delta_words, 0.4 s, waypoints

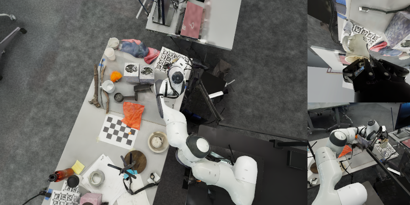R 127 1239 588, -1 78 62, -100 3 -5, 10. Camera 1437, 0 97 23, 100 0 0

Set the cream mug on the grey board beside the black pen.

R left 67 down 40 near 168 tipaway 2 cw 1 tipright 2 close 10
